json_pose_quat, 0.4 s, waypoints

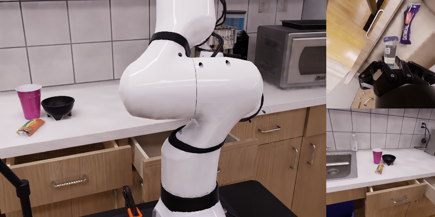R 461 -286 112, 0 0 -100, 80 61 -1, 44. Camera -532 246 666, 88 -32 -35, -34 -94 0
{"arm": {"position": [0.461, -0.286, 0.112], "rotation": [0.001, -0.444, -0.896, 0.003], "gripper": 0.044}}

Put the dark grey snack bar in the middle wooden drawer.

{"arm": {"position": [0.472, -0.293, 0.042], "rotation": [-0.001, -0.443, -0.896, 0.002], "gripper": 0.005}}
